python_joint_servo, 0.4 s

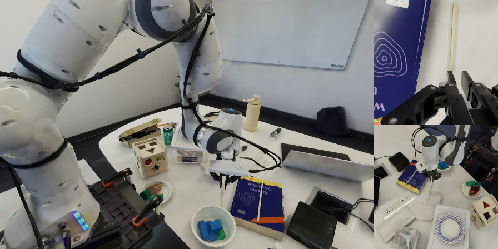R joints -24 45 4 -123 -13 167 -42, 503 -160 69, -1 0 -100, -53 85 1, 15. Camera -11 -472 650, 63 64 -44, 71 -71 -2
arm.servo_j([-0.424, 0.777, 0.074, -2.146, -0.221, 2.920, -0.732])
arm.gripper.move(0.015)

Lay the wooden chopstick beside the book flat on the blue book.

arm.servo_j([-0.401, 0.883, 0.052, -2.085, -0.230, 2.967, -0.714])
